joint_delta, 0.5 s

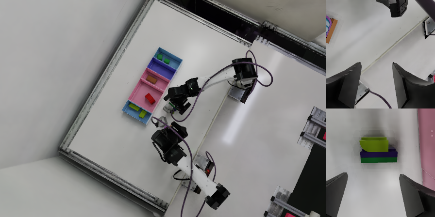R joints 42 110 74 -27 -18 -30, 291 8 67, 11 51 -85, 97 -22 -1, 86. L joints -16 74 65 -60 35 -2, 208 145 202, 11 -63 -77, -38 -74 55, 53. Camera 276 203 1336, 6 -10 -99, -88 -48 0

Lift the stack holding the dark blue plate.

R501561538508498502500 L500500500500498500499
